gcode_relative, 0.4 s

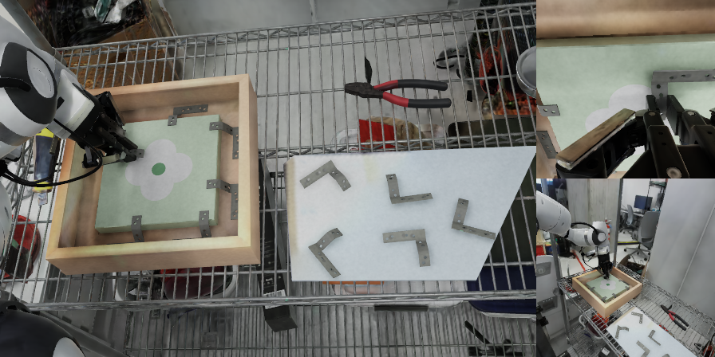R 750 189 71, 2 -25 -97, 100 6 0, 15. Camera 295 -207 866, 44 17 -88, 6 -98 -16

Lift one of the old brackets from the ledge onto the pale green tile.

G91 G1 X-0.6 Y0.1 Z5.6 A-0.2 B-0.1 C0.0 S40.2
